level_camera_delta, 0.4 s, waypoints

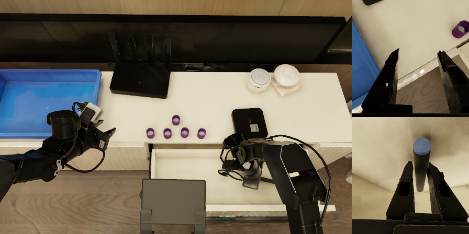R 308 950 228, 45 89 -3, 30 -12 95, 14. L -194 738 329, 38 64 67, 87 0 -50, 41. Camera 854, 2 90 44, 100 -2 0

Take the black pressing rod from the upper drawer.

R421364504515506514486 L500500500500500500501
